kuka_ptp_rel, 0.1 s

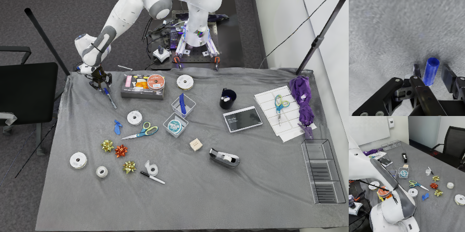R joints -48 52 -20 -94 58 127 -135, 348 -546 15, 39 23 -89, -50 87 0, 36. Camera 1221 -157 1392, -45 1 -89, 1 100 0

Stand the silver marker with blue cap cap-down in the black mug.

PTP_REL {A1 0.32, A2 -0.22, A3 -0.13, A4 -0.24, A5 -0.16, A6 0.27, A7 0.25}
GRIP(35.9)
